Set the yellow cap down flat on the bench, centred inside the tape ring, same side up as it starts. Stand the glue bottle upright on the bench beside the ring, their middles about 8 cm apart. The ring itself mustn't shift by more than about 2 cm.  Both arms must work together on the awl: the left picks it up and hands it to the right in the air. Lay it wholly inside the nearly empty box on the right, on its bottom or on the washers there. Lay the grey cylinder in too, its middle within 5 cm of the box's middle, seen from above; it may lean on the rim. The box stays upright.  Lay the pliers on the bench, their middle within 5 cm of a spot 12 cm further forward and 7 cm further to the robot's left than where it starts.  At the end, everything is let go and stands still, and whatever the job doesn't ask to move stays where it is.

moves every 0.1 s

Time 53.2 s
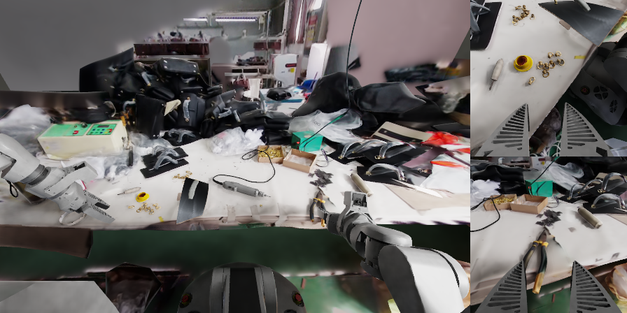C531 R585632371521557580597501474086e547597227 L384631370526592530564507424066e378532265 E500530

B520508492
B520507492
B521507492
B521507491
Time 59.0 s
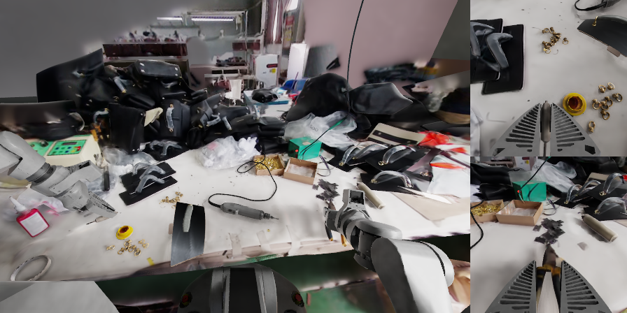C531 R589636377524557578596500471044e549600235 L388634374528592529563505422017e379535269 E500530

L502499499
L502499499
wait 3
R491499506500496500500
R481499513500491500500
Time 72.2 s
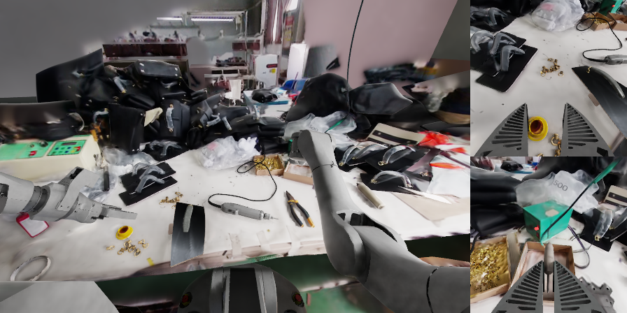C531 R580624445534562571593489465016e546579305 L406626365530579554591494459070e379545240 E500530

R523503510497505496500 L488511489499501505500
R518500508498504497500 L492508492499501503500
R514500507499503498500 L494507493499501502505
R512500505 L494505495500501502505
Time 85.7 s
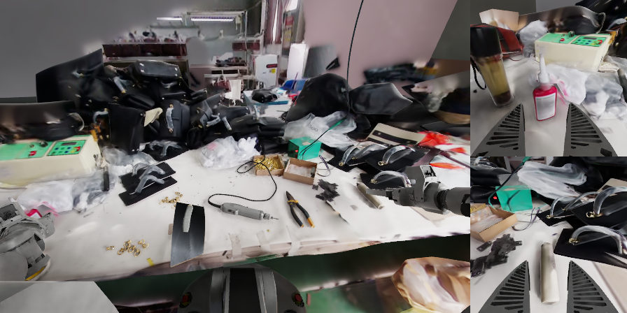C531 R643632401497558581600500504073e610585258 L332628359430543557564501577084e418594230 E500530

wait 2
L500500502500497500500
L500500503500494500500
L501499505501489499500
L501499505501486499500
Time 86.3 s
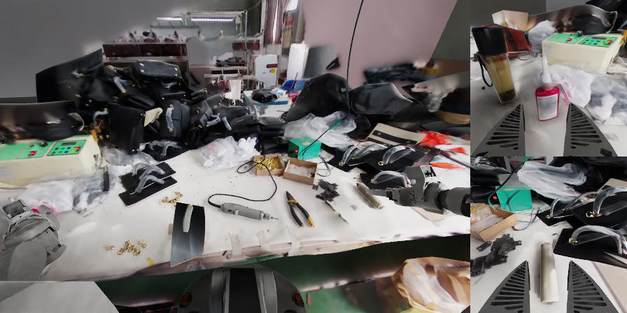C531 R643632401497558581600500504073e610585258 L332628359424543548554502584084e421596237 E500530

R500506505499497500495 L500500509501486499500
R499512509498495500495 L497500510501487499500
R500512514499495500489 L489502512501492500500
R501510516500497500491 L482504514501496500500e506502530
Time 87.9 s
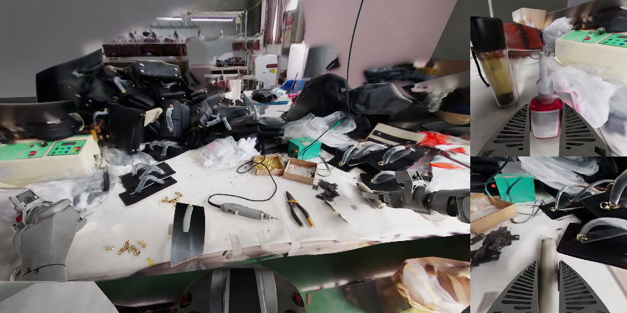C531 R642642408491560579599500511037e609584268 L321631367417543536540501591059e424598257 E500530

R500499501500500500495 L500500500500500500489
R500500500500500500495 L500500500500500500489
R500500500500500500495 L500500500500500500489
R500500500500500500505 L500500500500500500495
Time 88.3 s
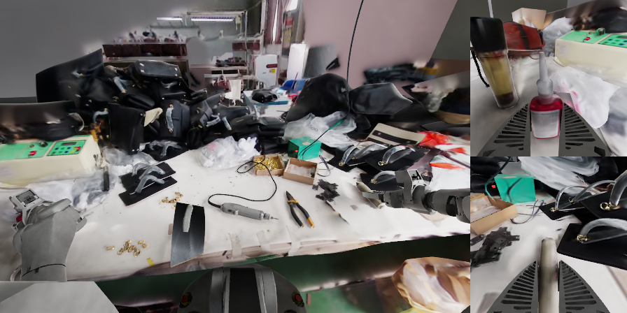C531 R642642408491560579599500511036e609584268 L321631367417543536540501591058e424598257 E500530

L500500500500500500495
R500492500 L500497500500500500495
R500483500 L500494500500500500505
R501477500 L500492500
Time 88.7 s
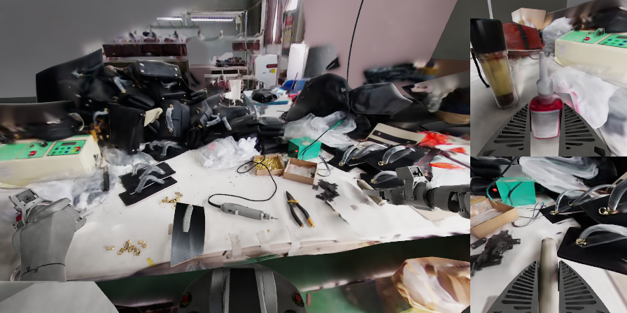C531 R642638408491560579599500511036e610583268 L321630367417543536541501591058e424598257 E500530

R501481498 L500493500
R501485498 L500494500
R500487498 L500495500e505502503
R500490498 L500496500e506502504
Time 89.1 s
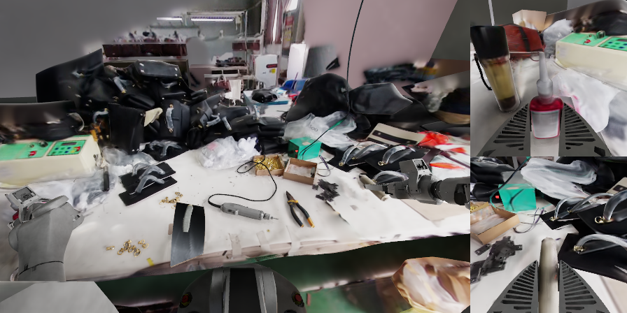C531 R642632408491560579599500511036e612581268 L320628366417543536540502592058e424598258 E500530

R500493498 L502498502
R501494499 L502498501
R501493499 L501497500
R500492499 L500497500
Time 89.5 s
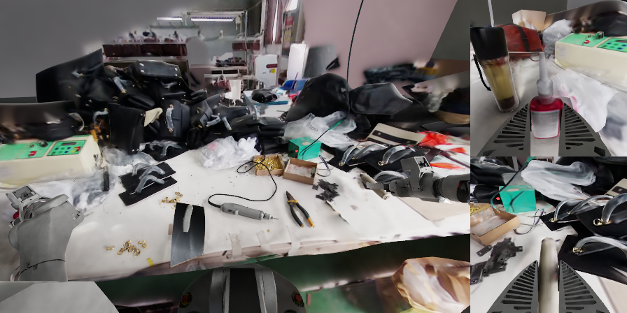C531 R642629408492560579599500511036e612581268 L321628367417543536541501591058e425598258 E500530

R500491500 L500497500
R500494499 L500497500
R501496499 L500498500
R500498499
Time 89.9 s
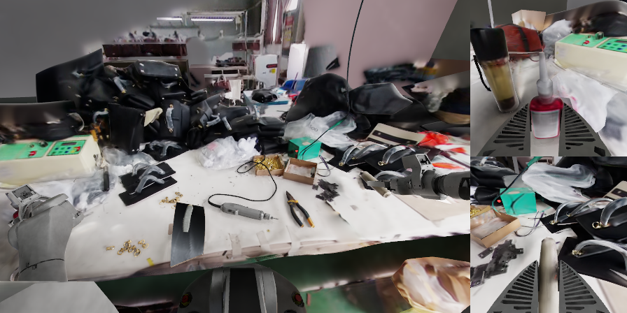C531 R642627408492560579599500511036e613580268 L321627367417543536541501591058e425598259 E500530

hold
hold
hold
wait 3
R490499507
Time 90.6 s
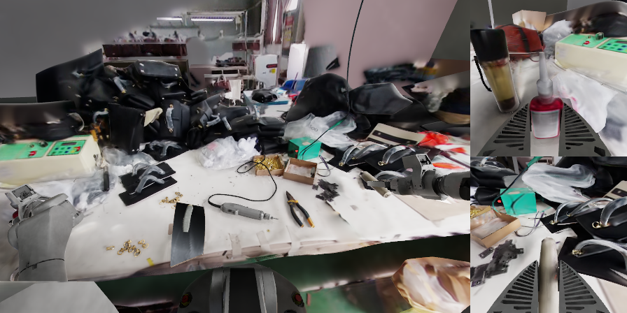C531 R642627408492560579599500510036e613580268 L321627367417543536540501591058e425598259 E500530

R480499514500498500500
R470497522501497501500
R470494525501497501500
R469494525
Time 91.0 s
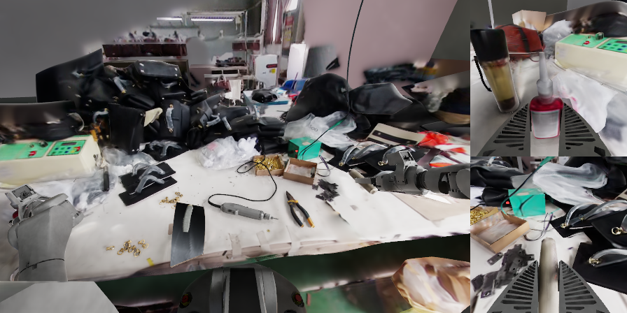C531 R631628415489561579599501514036e610581272 L321627367417543536540501591058e425598259 E500530

R481493517
R480494517501498500500
R474497521501497499500
R470495525
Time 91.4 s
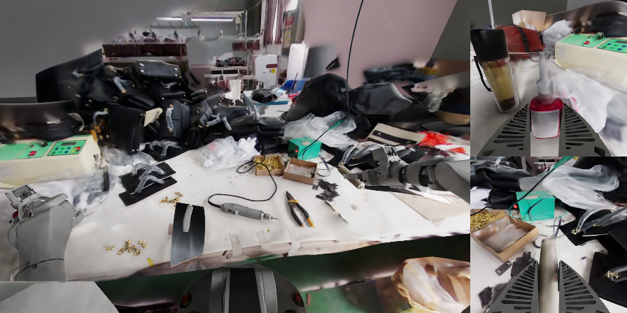C531 R622627421487561578599500516036e607582278 L321627367417543536540501591058e425598259 E500530

R480494518501499500500
R479494518501498500500 L503500497
R474496521500497500500 L505500493
R469495525 L507501491500502500500
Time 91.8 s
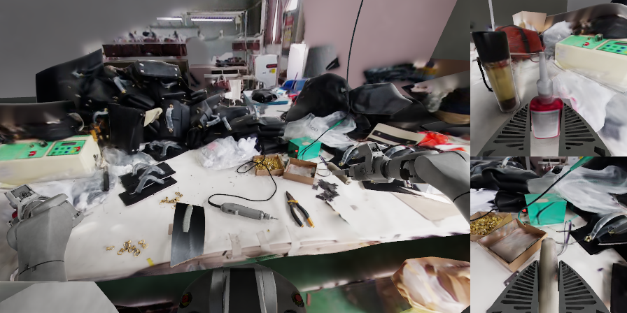C531 R612627428484561578598501519036e603582284 L322626365417543536541501591058e426599257 E500530

R480493519501499500500 L505503493
R479493518501498500500 L506503490e508503490
R474496521501497499500 L510503487500502499500e511504486
R469494525 L512502484
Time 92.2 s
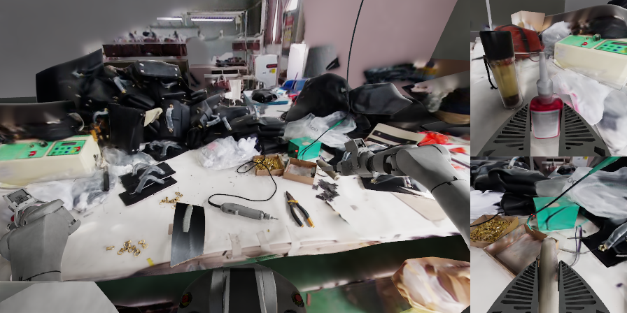C531 R603627434482561577598500522036e599581290 L325626362418543539543500590058e428600253 E500530

R479493519 L508503488
R478492519501498500500 L508504489499502500500
R474496521500497500500 L510503487
R468493525501497500500 L511503484499502500500
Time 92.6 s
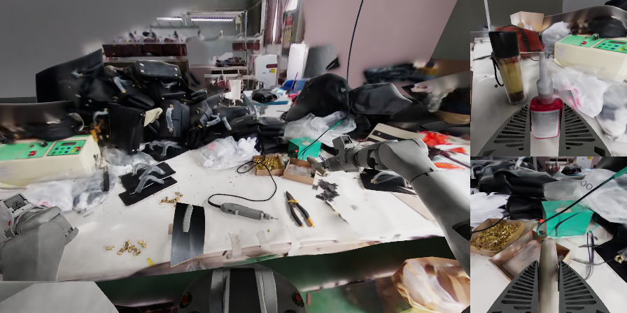C531 R593626441480561577597500524036e594579296 L328626357419543540544501590058e431601247 E500530

R477491519 L508503489
R477494519501498500500 L508504489500502500500
R474499522501498500500 L511504487500503500500
R475496521 L509504487
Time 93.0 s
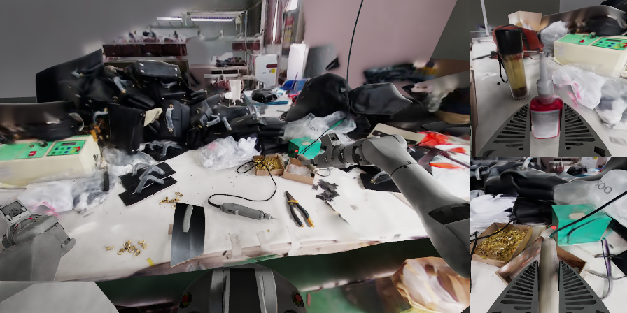C531 R584627447478561576596501527036e589578302 L331627352420543542547501588058e433601240 E500530

R484505515502498500500 L508504488
R489517511 L508505489500502500500
R493524506 L507507493
R494522504 L505509495
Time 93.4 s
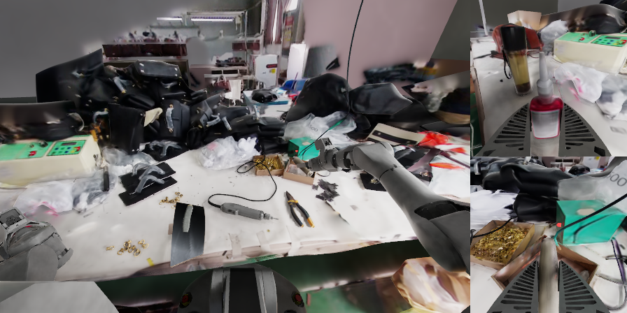C531 R581634451478560577596500527036e585577304 L334628349421543543548501588058e435600235 E500530

R496517502 L503509499
R496514501 L501509499
R497507501500499500514 L500507500500500500525
R496503501500499500508 L501504500500500500525
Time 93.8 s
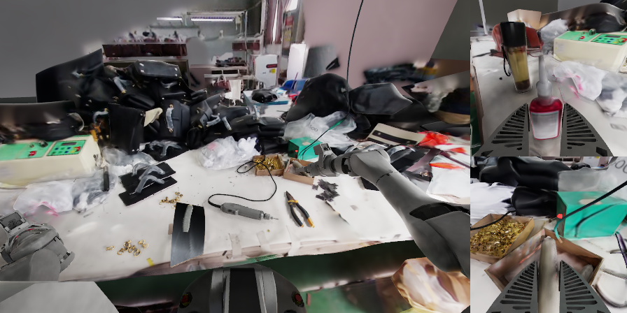C531 R581639450478560577596501527042e584578304 L334631349421543543548501588073e435600234 E500530

R496498502 L501502500500500500517
R496497502
R497497502
R497498502
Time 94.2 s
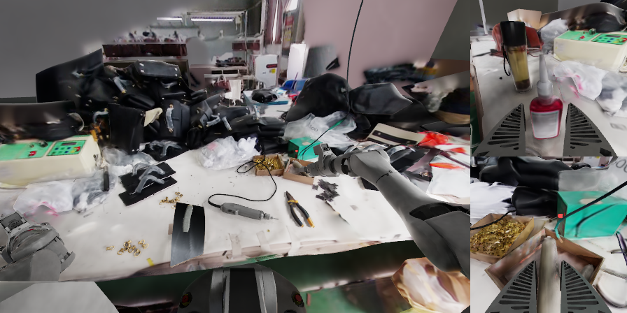C531 R581639451477560577596501528045e584578304 L334631348421543543548501588081e435600234 E500530

R497498502
R499487500 L510497495
R501476497 L520492489
R504463494 L527480483
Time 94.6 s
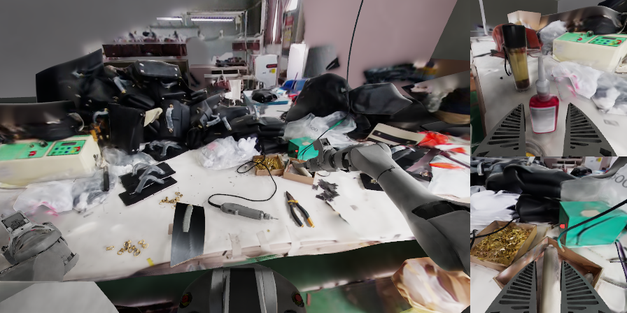C531 R580631451477559577596500529045e585577304 L339628347421543543548500588081e438600232 E500530

R505458491 L530473480
R505463492 L524472484
R505472493 L516476489e504499493
R504486496 L509487495e499499496
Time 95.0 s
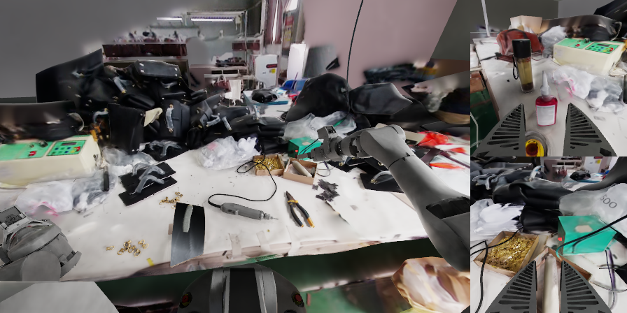C531 R580619448477560577596500529045e589576304 L347618341421543543548501588081e442600228 E500530

R504495499 L503495498
R503499500
R502499500
R502499500
R502499500
R502499500
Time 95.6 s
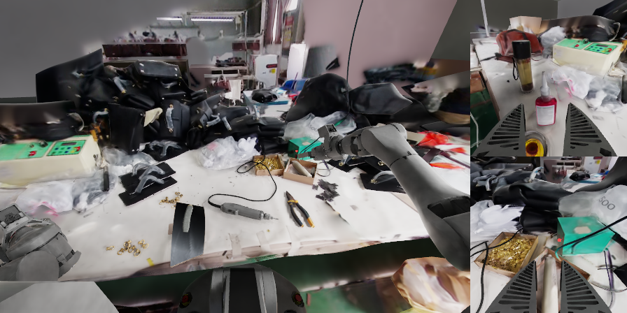C531 R581618448477560577596500529045e589576304 L348617341421543543548501588081e442600228 E500530

hold
hold
hold
hold
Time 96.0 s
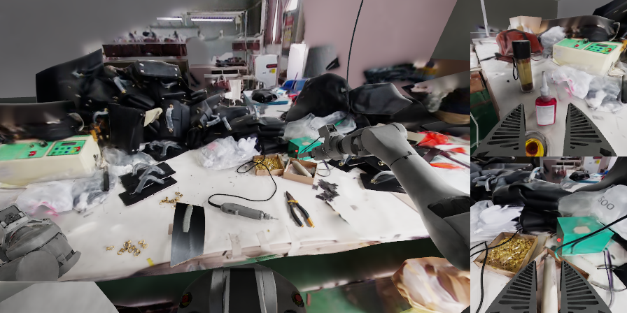C531 R581618448477560577596500528045e589576304 L348617341421543543548501588081e442600228 E500530

hold
hold
hold
hold
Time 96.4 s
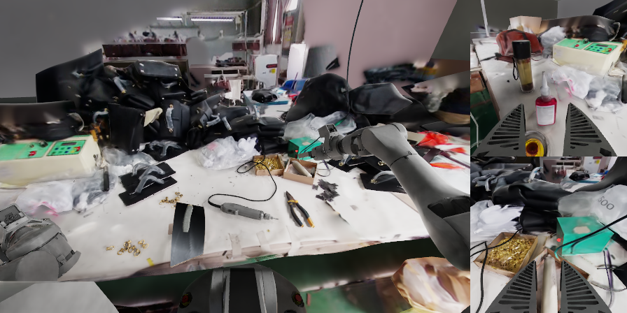C531 R581618448477560577596500528045e589576304 L348617341421543543548501588081e442600228 E500530

hold
hold
hold
hold
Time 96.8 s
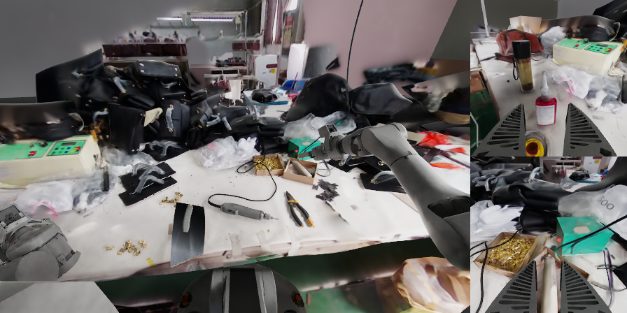C531 R581618448477560577596500528045e589576304 L348617341421543543548501588081e442600228 E500530

done
